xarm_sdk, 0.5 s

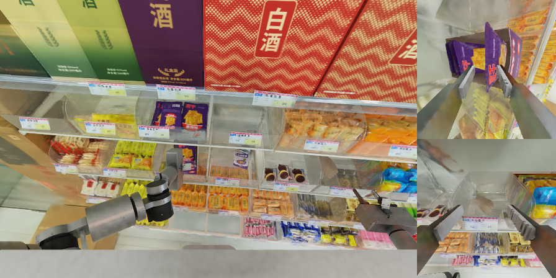R 357 -584 191, 92 -8 -38, -8 -100 0, 60. L 518 111 143, 70 -14 -70, -71 0 -70, 31. Base. Camera 84 2 904, 59 0 -81, 0 -100 0
right.set_servo_cartesian([356.7, -583.7, 191.1, -179.3, -67.9, -5.4])
right.set_gripper_position(657)
left.set_servo_cartesian([518.1, 111.1, 143.1, -134.9, -5.8, -95.7])
left.set_gripper_position(334)
base.move(0.0, 0.0, 0.0)

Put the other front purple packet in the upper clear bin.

right.set_servo_cartesian([356.8, -583.7, 191.2, -179.3, -67.8, -5.4])
right.set_gripper_position(649)
left.set_servo_cartesian([518.5, 113.3, 142.5, -134.8, -6.0, -95.8])
left.set_gripper_position(324)
